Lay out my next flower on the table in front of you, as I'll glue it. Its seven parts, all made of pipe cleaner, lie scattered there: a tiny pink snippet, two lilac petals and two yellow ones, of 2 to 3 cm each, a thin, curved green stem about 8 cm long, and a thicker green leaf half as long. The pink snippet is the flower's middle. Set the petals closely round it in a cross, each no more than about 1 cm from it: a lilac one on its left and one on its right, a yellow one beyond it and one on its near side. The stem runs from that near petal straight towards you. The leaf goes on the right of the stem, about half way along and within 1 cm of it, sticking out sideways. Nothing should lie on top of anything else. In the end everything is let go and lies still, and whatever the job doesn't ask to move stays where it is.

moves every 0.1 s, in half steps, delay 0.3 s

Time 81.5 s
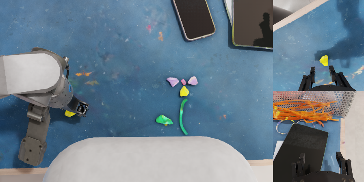C581 R584688340478557579597501526073e581680216 L456705271497600492406500534034e387604259

L490522499
L486530496
L488526499
L492524499
L496524500
L498520500
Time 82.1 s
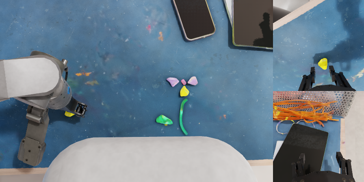C581 R584688340478557579597501526073e581680216 L455709271498600492406500534034e387606259

L498514500
L498512502e498518500
L498508502500498502494e498516500
L500504502500498500494
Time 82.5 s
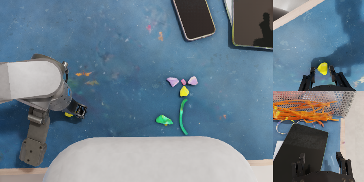C581 R584688340478557579597501526073e581680216 L454712271498600492406501534034e387607259

L500502504500500500488
L500502504500500500488
L500502504500498500488
L500502502500498500488
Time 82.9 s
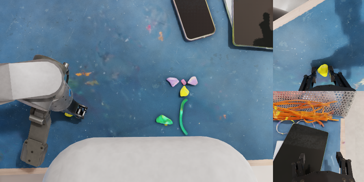C581 R584688340478557579597501526073e581680216 L454713271497600492406500534028e387609259

L500500502500500500494
L500500502500500500494
L500488502500500500494
L500476500500500500504
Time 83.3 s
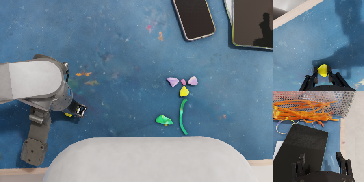C581 R584688340478557579597501526073e581680216 L454714271497600492406500534021e386609259

L500476502
L504476500
L508472501
L510470503
